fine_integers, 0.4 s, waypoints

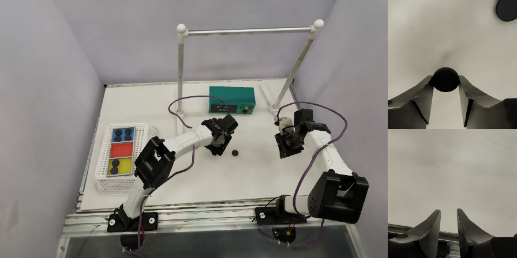R 234 -351 101, 23 6 -97, 26 -97 0, 22. L 285 -59 59, 27 -20 -94, -59 -80 0, 29. Camera -112 48 926, 52 -1 -86, -4 -100 -1
23382,-35099,10086,-30614,-4069,-3754,2169,28536,-5939,5917,28470,-9362,4842,2859

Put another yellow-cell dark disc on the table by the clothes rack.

23332,-35092,10081,-30619,-4097,-3673,2058,29751,-10394,2317,28024,-9966,5172,1792
